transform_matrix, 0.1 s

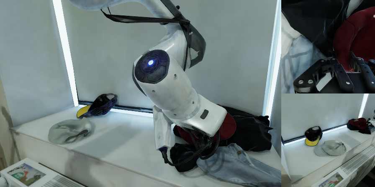R 525 -508 86, 63 -36 -69, 77 18 61, 31. Camera 53 -439 325, 94 29 -20, 28 -96 -5
matrix: 0.094 0.772 0.629 0.525 0.914 0.183 -0.362 -0.508 -0.394 0.609 -0.688 0.086; gripper: 0.031

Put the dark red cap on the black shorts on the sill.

matrix: 0.095 0.772 0.629 0.524 0.915 0.181 -0.361 -0.506 -0.392 0.609 -0.689 0.087; gripper: 0.006
